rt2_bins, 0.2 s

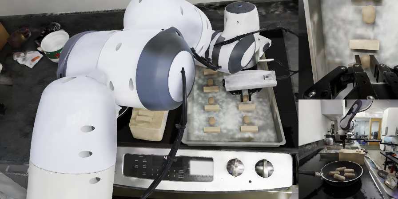R 603 -298 28, -8 -11 -99, -6 99 -11, 21. Camera -4 -208 872, 56 22 -80, 14 -98 -17

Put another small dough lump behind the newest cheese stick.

0 127 129 130 128 128 128 156
